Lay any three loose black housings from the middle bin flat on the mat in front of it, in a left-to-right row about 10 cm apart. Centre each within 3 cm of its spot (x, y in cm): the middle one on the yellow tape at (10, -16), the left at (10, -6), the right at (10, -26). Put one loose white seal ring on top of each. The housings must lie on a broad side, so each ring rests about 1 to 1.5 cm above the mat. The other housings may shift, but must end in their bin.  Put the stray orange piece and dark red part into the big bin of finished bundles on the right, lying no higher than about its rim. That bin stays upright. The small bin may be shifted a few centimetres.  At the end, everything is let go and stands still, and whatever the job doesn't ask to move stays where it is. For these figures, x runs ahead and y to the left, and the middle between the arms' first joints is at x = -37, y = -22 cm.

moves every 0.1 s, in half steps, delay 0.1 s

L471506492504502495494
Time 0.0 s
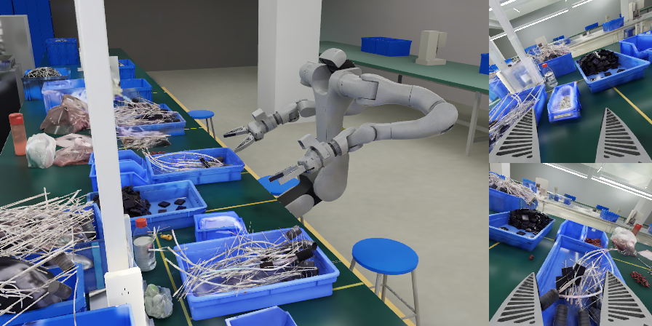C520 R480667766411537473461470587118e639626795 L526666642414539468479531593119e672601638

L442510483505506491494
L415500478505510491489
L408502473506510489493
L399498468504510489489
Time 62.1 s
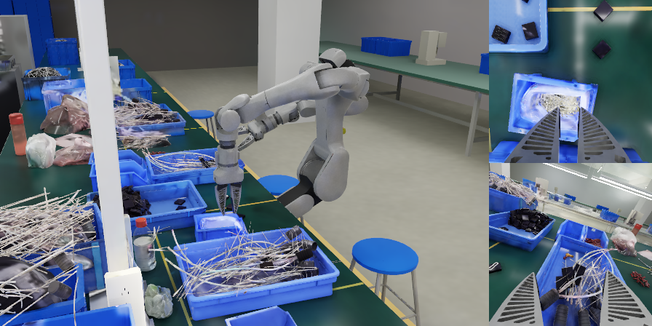C520 R480667766411537473461470587118e639626795 L485683615501600498594500533033e557559623

L496496501
hold
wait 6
L500500530500506500500
L502500558500512500500
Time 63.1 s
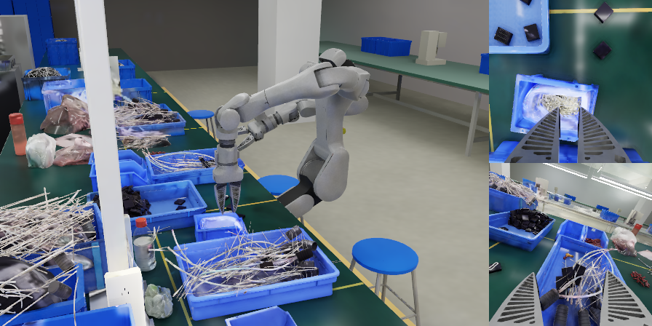C520 R480667766411537473461470587118e639626795 L484682616500600498595500533033e557558624

L504500595500518500500
L503498616500522500500
L503500627500526500500
L503506627500528500500
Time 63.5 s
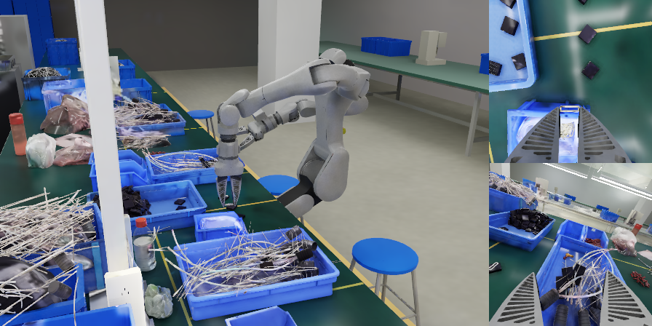C520 R480667766411537473461470587118e639626795 L485683635500600498598500520033e555556627

L505518627500524500500
L508528626499518497500
L508540618499514497500
L509548612499512497500
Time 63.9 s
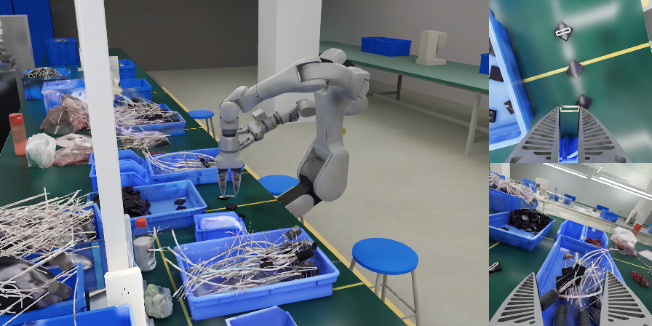C520 R480667766411537473461470587118e639626795 L484685656499600499600501507033e550555632

L511552587499510497500
L510552567501508498500e469544521
L506552536e478546507
L506556513
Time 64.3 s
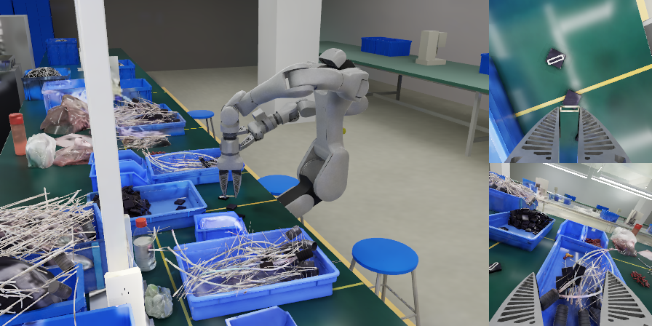C520 R480667766411537473461470587118e639626795 L485694674500600499600500500033e542561640

L502542501
L501530498
L499522496
L499518496
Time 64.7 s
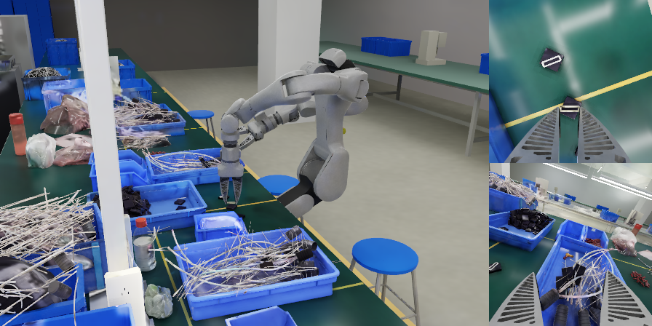C520 R480667766411537473461470587118e639626795 L485702676500600499600500500033e539567640

L499510497
L498506499
hold
hold
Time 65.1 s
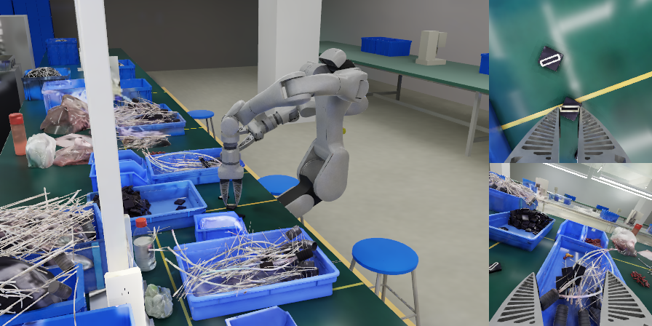C520 R480667766411537473461470587118e639626795 L485704676501600499600499500033e539568641

hold
hold
hold
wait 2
L500500500499500502514
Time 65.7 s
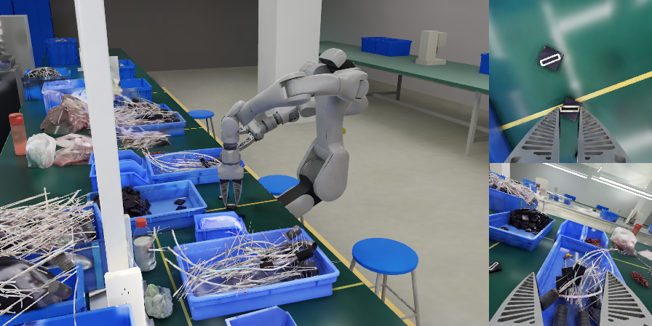C520 R480667766411537473461470587118e639626795 L485704676500600499600500500033e539568641

L500500500499500502511
L503500499498500499506
hold
hold
